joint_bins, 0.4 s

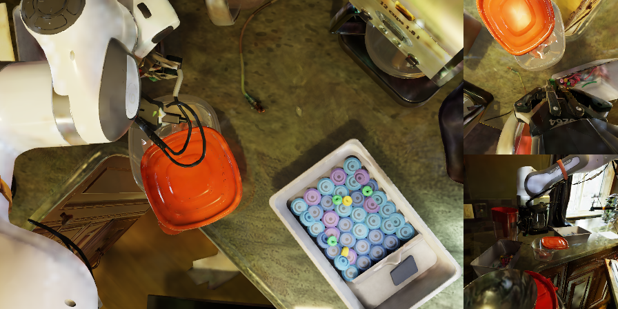R joints 5 16 0 -103 -1 120 14, 634 56 142, 0 0 -100, 14 99 0, 14. Camera 468 -213 999, 5 16 -99, 6 -99 -16

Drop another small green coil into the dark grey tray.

139 153 132 165 125 116 143 1
